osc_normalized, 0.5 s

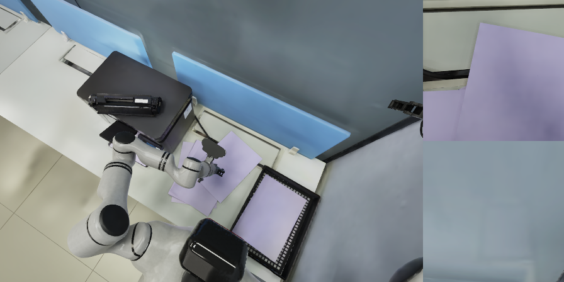R 526 -232 604, 62 9 -78, 13 -99 -1, 62. L 325 111 71, 34 -15 -93, -13 -99 11, 31. Camera 132 38 1003, 29 16 -94, 49 -87 0

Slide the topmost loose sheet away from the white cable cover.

[0.000, 0.000, 0.000, 0.000, 0.000, 0.000, -1.00, -0.211, -0.464, -0.179, 0.263, 0.460, -0.213, 0.02]
